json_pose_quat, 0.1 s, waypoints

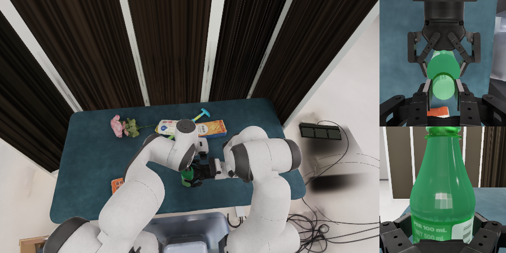R 339 29 129, -6 100 0, 100 6 0, 53. L 342 11 243, 0 -1 -100, -100 -8 0, 27. Camera -83 17 1212, 55 -2 -83, -3 -100 1
{"right": {"position": [0.339, 0.029, 0.129], "rotation": [0.515, -0.484, -0.517, -0.483], "gripper": 0.053}, "left": {"position": [0.342, 0.011, 0.243], "rotation": [0.004, 0.734, -0.679, 0.001], "gripper": 0.027}}

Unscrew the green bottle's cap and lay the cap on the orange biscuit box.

{"right": {"position": [0.340, 0.028, 0.129], "rotation": [0.514, -0.485, -0.517, -0.483], "gripper": 0.014}, "left": {"position": [0.340, 0.013, 0.246], "rotation": [0.003, 0.815, -0.580, 0.001], "gripper": 0.000}}
